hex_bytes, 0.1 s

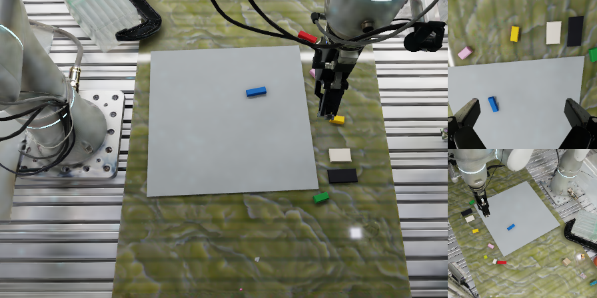R 186 668 374, 1 100 1, -4 1 -100, 96. Camera 827, -1 93 36, 100 1 0

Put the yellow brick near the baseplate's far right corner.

9177B494F7FC802890000
